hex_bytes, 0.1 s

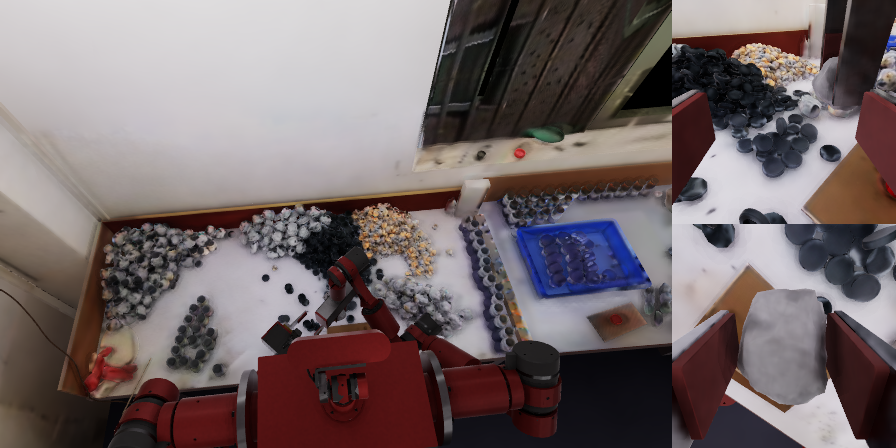R -16 1245 427, 0 100 0, 63 0 77, 40. L -101 1241 396, 63 10 77, 77 0 -64, 65. Camera 1372, -2 85 52, 100 2 0

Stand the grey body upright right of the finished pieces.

8A67C97E07FD8177F9FFF8008008008008008004BD
